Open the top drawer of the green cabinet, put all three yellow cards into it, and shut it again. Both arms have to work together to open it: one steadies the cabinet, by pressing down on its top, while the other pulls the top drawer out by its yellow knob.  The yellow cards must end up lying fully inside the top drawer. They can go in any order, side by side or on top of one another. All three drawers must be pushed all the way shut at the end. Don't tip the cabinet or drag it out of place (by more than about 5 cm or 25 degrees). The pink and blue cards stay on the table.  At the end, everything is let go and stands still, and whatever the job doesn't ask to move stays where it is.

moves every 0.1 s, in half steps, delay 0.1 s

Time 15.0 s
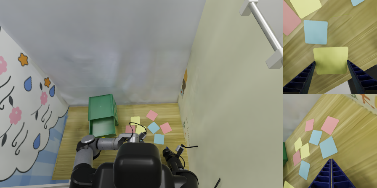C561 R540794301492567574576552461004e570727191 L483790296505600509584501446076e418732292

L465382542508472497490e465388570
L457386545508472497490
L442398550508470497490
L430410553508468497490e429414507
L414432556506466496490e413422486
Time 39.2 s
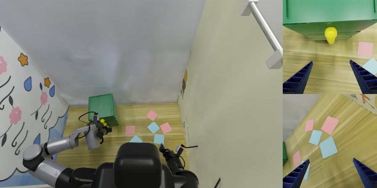C561 R540794301492567574576552461102e570727191 L426772326493591542599500517089e371699272

done
